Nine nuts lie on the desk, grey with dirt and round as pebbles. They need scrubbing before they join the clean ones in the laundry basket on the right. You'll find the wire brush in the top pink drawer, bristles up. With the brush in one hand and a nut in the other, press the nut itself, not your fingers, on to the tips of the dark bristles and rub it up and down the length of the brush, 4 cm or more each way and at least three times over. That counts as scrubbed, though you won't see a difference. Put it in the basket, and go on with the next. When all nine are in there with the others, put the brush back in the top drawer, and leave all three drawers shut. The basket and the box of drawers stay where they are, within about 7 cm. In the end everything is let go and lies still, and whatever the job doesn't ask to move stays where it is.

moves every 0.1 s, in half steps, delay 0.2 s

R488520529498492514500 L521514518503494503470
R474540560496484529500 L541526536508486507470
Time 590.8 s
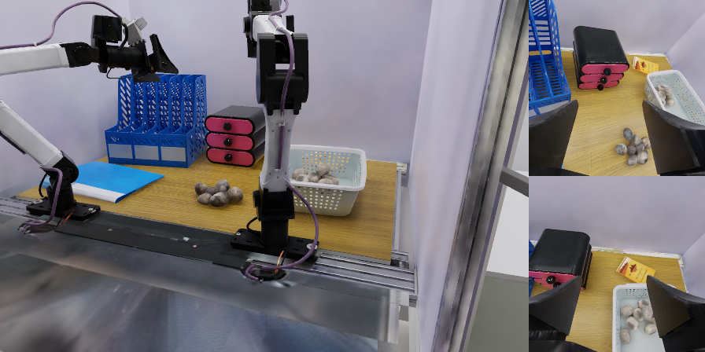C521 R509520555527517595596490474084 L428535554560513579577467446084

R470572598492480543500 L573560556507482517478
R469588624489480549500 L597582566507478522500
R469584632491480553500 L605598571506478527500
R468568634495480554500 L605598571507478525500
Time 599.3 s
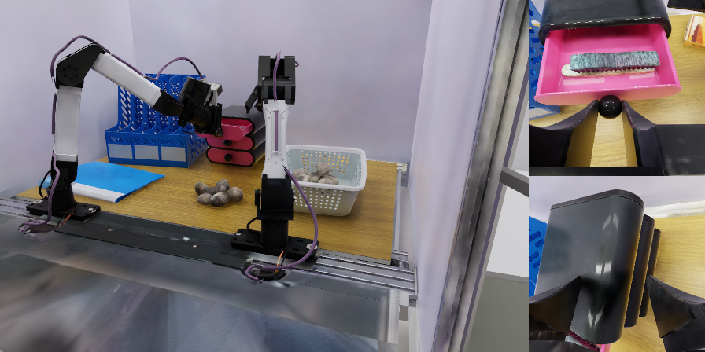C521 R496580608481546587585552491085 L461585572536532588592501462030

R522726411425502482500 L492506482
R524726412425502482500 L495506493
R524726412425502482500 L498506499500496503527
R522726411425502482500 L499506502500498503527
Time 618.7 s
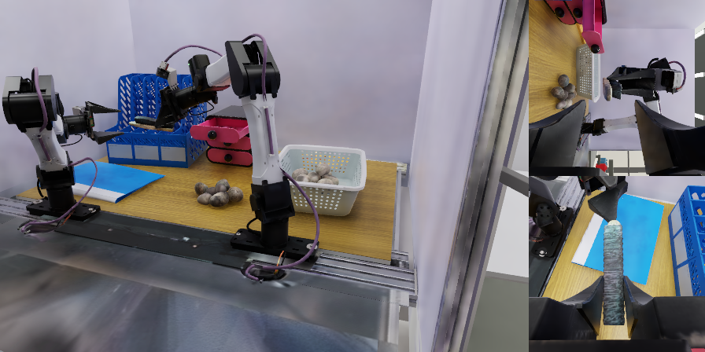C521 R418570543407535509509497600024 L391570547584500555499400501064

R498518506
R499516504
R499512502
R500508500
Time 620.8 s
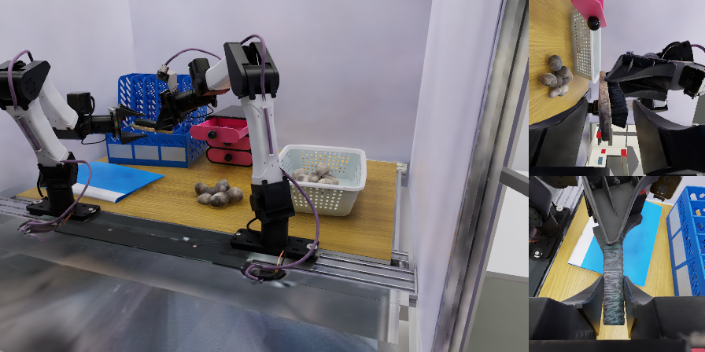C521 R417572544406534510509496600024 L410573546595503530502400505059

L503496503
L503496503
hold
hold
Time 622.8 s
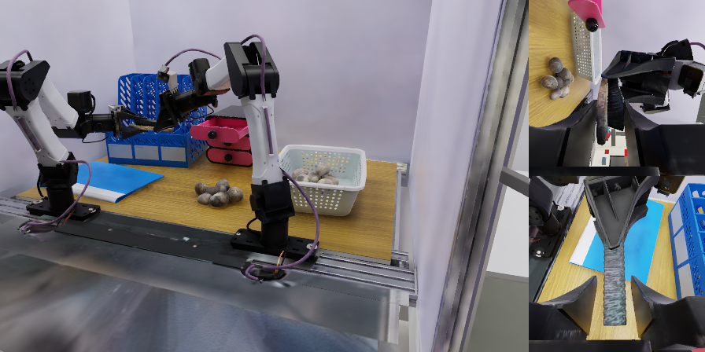C521 R417573543407534509509498600044 L411572547595503530502400502032

R556468506482540481500
R592446498479562476500
R620414491486578477500
R634440474493582481522
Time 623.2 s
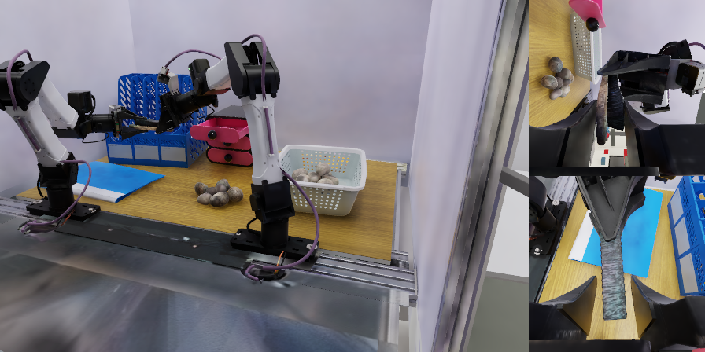C521 R420574543410541514517502599044 L411572547595503530502400502032

R638498458492580482522
R637572444482578481516
R631608447476578479500
R627606449479578479500
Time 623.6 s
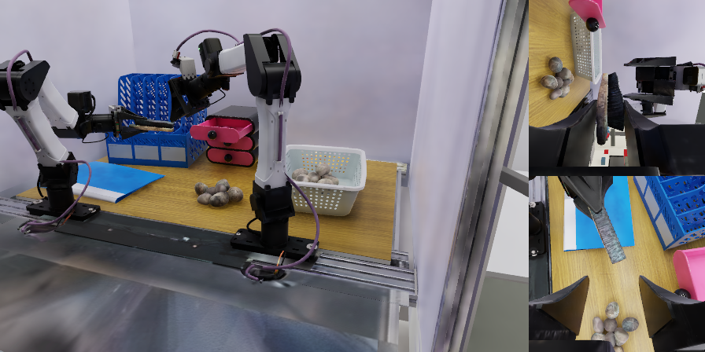C521 R438566536424550542548501587065 L411572547595503530502400502032

R624586449486576480500
R610566450492566485500
R599560454493560486500
R570546466494542492500
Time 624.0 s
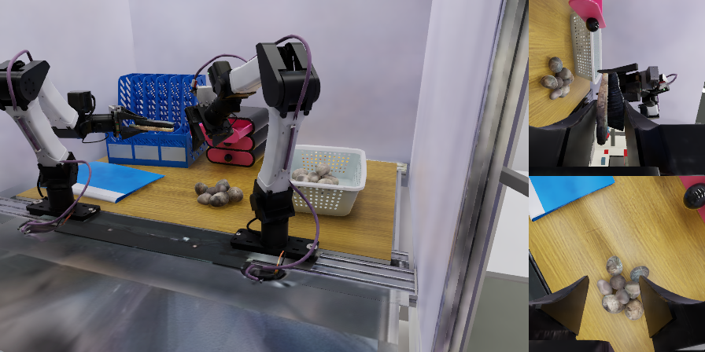C521 R457584525448565556575503567065 L411572547595503530502400502032

R548536473495530493500
R525520487497518497500
R514508496498512499500
R507502501500510500500
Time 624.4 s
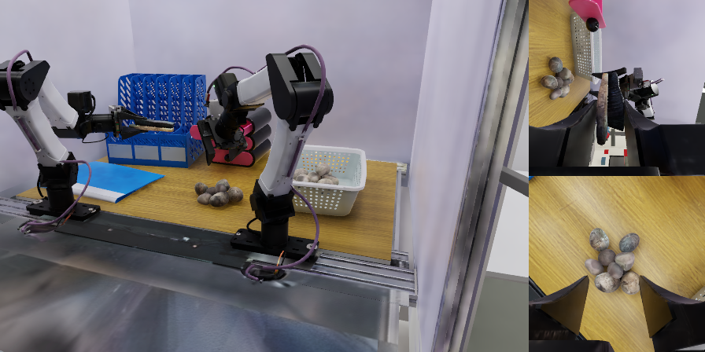C521 R467591519462569561585500553065 L411572547595503530502400502032

R504500501502508501500
R503500503502506501500
R502500501502506501500
hold
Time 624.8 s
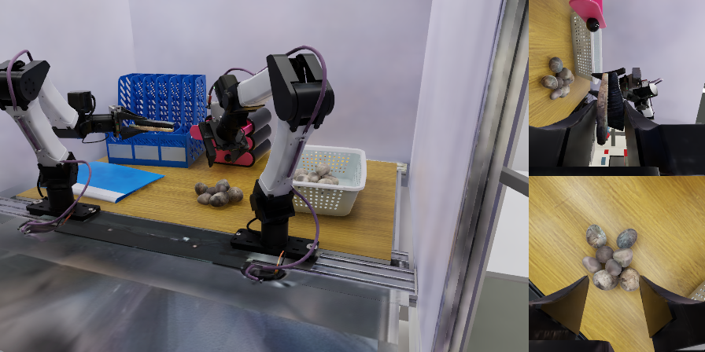C521 R469592518465570562587500550065 L411572547595503530502400502033

hold
R500496503
R500496503
R499496504
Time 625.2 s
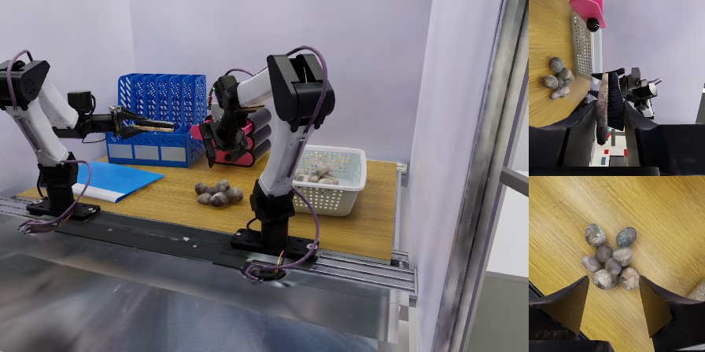C521 R469593518466570562588500548065 L411572547595503530502400502033

R499496504
R499498504
R470510513502474494491
R441522522502450486491
R416540530497432479493
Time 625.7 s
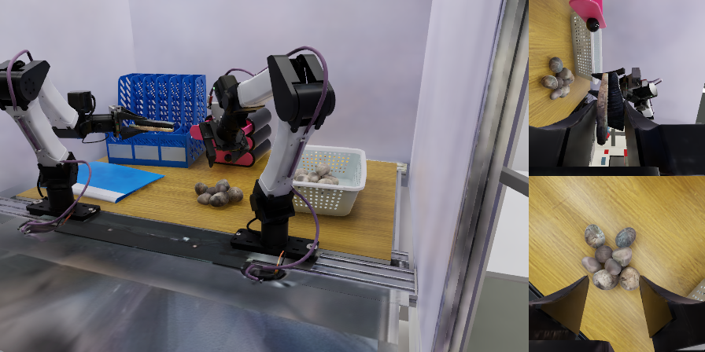C521 R469592518466570563588500548064 L411572547595503530502400502033

R400544535493424478500
R413522536498440487500
R430508532500456494500
R456494520503472500500
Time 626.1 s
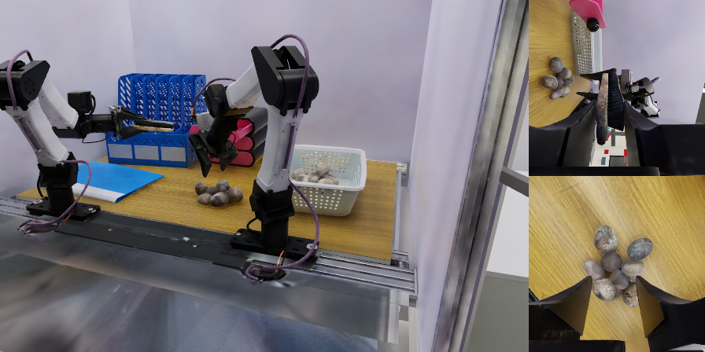C521 R460601521460578549573494568057 L411572547595503530502400502033

R470488513502482501500
R479488508503486503500
R482490505500490503500
R482492505500490503500
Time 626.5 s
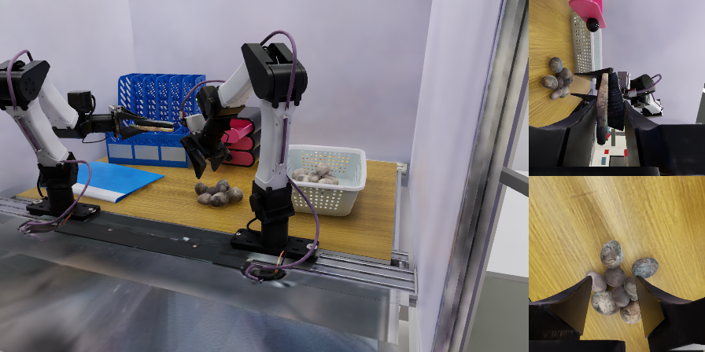C521 R455603524457579544565492576057 L411572547595503530502400502033

R483492504500490503500
R485492502500492503500
R490496499
R494500498
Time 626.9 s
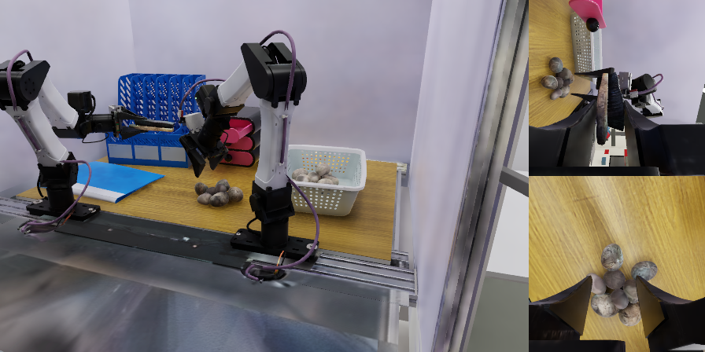C521 R454602525456578544563492578057 L411572547595503530502400502033

hold
hold
hold
hold
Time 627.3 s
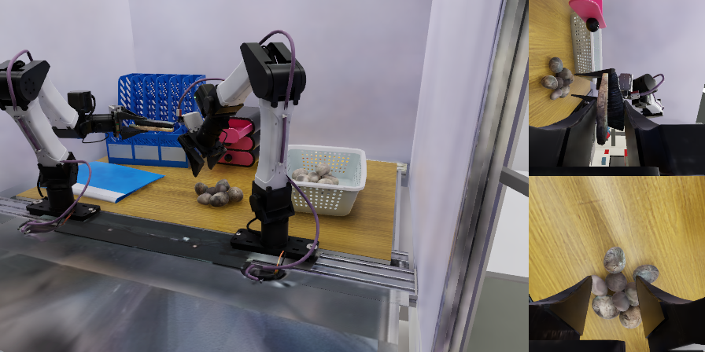C521 R453601525454578543561493579057 L411572547595503530502400502033

hold
R494526510493500496500
R486552519487500491500
R482578521479500487500
R484590518476500485500
R489574509481500489500
